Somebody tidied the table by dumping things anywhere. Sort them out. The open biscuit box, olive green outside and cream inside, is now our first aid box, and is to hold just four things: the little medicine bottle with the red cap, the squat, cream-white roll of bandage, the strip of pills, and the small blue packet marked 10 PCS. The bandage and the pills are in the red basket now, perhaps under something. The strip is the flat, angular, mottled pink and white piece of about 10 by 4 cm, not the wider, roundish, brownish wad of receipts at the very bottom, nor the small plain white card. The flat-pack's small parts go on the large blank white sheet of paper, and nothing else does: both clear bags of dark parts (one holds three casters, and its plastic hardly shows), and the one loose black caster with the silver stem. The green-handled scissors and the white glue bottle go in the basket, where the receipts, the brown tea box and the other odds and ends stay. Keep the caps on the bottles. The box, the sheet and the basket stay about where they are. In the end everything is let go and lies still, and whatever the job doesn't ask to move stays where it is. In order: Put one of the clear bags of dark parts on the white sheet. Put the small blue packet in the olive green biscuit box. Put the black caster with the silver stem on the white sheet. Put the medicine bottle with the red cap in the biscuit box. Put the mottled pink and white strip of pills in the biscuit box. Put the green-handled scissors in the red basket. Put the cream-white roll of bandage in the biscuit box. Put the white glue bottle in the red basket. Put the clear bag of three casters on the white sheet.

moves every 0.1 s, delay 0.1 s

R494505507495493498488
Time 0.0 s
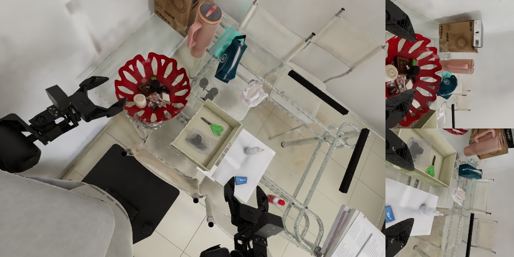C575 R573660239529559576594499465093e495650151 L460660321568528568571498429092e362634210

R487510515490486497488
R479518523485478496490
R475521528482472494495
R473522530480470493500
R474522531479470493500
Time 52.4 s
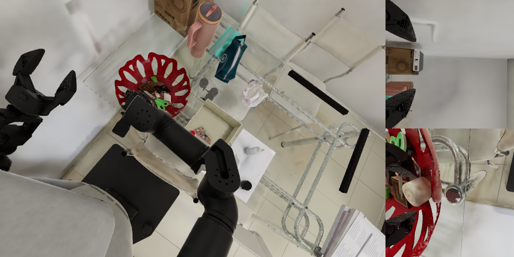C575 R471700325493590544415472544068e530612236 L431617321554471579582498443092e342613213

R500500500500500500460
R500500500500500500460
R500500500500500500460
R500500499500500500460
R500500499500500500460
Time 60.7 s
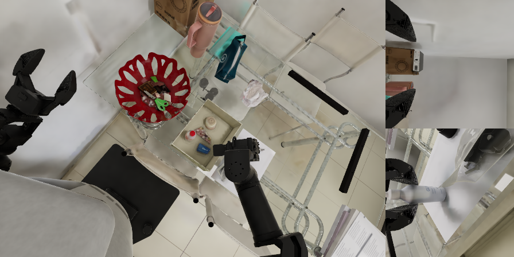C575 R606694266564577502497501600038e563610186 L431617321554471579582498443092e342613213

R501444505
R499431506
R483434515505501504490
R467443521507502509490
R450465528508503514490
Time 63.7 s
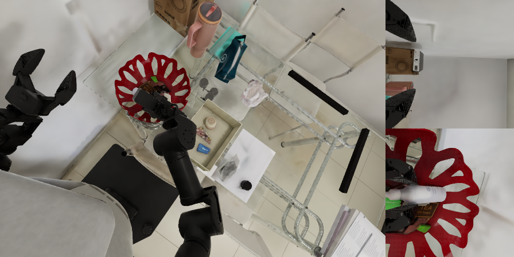C575 R479696323459576551550472582038e524642208 L431617321554471579582498443092e342613213

Re504497501
hold
hold
hold
R501499500500500500518
R501499500500500500518
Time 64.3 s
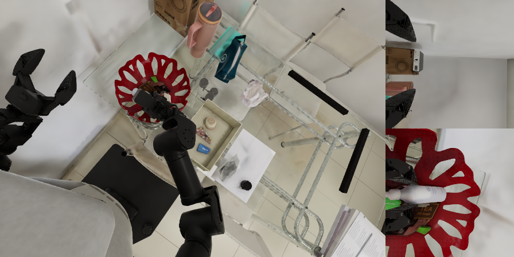C575 R478697323459576551550473582038e525642208 L431617321554471579582498443092e342613213

R500498500500500500515
R500497500500500500506
R503483495e513494499
R507470491e519491497
R517450493502502500500
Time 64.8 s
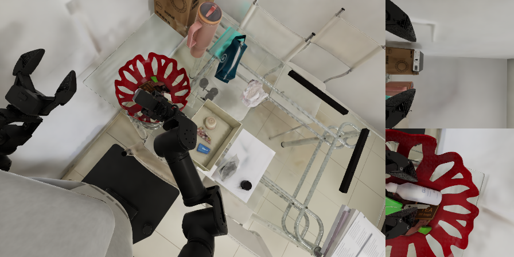C575 R479693321459576550550474582054e527641208 L431617321554471579582498443092e342613213

R522439491501504501500
R541450509502513501500
R554467526503521502500
R560486533502526502500
R561495537501527503500
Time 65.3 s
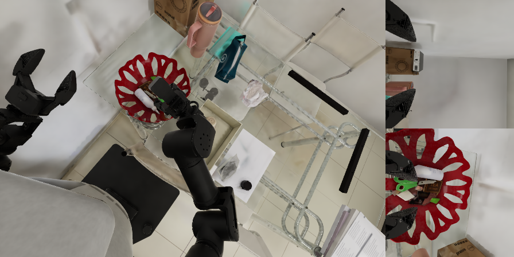C575 R499672324470575559568473568054e533637209 L431617321554471579582498443092e342613213

R560500537500527504500
R563499538501527503500
R562499538501527503500
R562500536500528503500e486480535
R556506533500525503500e501471532
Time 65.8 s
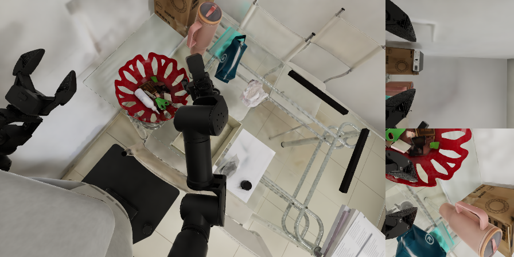C575 R530672344499573568593476527054e524634221 L431617321554471579582498443092e342613213

R553511531501523503500
R534521516500514502500
R513526503499504500500
R499521498
R499510497
